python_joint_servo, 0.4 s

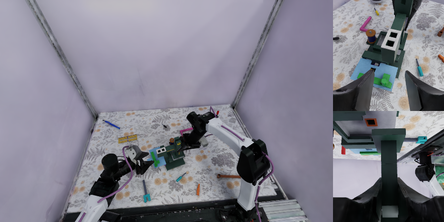R joints 25 108 96 -72 -30 103, 298 -35 171, -13 50 -86, -97 -25 0, 20. L joints -17 47 28 8 42 6, 242 121 214, 52 -85 -14, -85 -52 1, 47. Camera -95 53 879, 70 -5 -72, -9 -100 -2
right.servo_j([0.436, 1.886, 1.672, -1.249, -0.526, 1.790])
right.gripper.move(0.020)
left.servo_j([-0.298, 0.816, 0.493, 0.136, 0.729, 0.110])
left.gripper.move(0.047)

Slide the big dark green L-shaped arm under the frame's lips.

right.servo_j([0.433, 1.890, 1.601, -1.181, -0.522, 1.777])
right.gripper.move(0.000)
left.gripper.move(0.048)
